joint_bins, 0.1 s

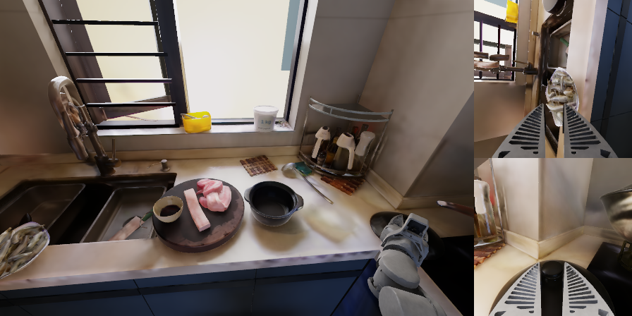R joints -74 3 16 -121 10 -21 -34, 467 -566 52, 64 -73 -24, -74 -67 5, 41. L joints 126 22 -67 -105 22 -39 -14, 247 646 132, 88 10 -46, -44 -14 -89, 33. Base. Camera 46 23 580, 84 -1 -54, 0 -100 1

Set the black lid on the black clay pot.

128 128 128 127 128 126 128 0 128 128 128 128 128 128 128 75 128 128 128
